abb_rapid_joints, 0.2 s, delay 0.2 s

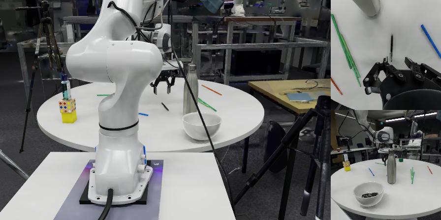R joints -10 35 0 -100 3 136 -28, 657 -114 76, 1 1 -100, -27 96 0, 63. Camera -728 -139 478, 94 1 -34, 1 -100 0
MoveAbsJ [-9.8,35.4,-0.3,-100.3,3.1,136.0,-28.0], vmax, fine, tool0;
g_MoveTo 63.0;

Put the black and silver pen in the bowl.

MoveAbsJ [-9.8,36.4,-0.7,-98.5,2.4,134.8,-28.4], vmax, fine, tool0;
g_MoveTo 62.9;
